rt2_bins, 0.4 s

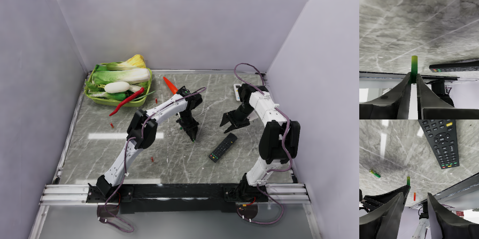R 282 -226 123, -8 23 -97, -92 -39 -2, 39. L 263 -71 57, -28 -18 -94, 44 -90 4, 9. Camera -181 20 953, 52 -3 -85, -1 -100 2

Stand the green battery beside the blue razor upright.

0 128 128 128 128 128 128 141 128 129 118 128 129 128 255
